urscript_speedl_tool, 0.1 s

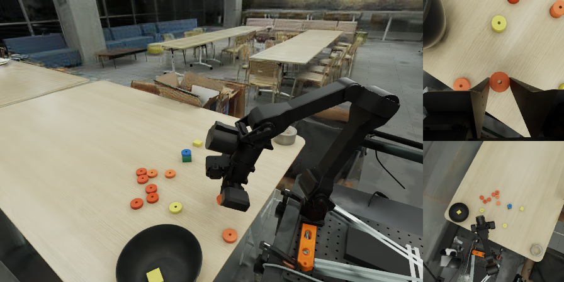R 33 462 458, -34 94 1, 1 0 100, 31. Camera 515, 0 52 85, 100 0 0

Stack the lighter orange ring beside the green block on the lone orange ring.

speedl(in_tool([-0.029, -0.232, 0.018, 0.21, -0.04, -0.57]), a=5)
rq_move(255)
